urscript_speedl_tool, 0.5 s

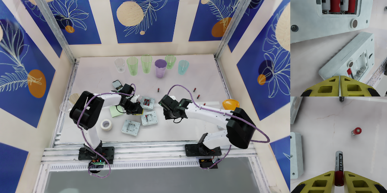R 139 890 413, -7 93 37, 99 2 14, 9. L -33 933 435, 66 74 -12, 73 -67 -15, 0. Camera 971, -1 86 52, 100 1 0

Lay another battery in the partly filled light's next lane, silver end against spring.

speedl(in_tool([-0.041, -0.091, 0.021, 0.06, 0.43, -0.04]), a=5) # right
rq_move(255) # right
speedl(in_tool([0.000, 0.000, 0.000, 0.00, 0.00, 0.00]), a=5) # left
rq_move(255) # left
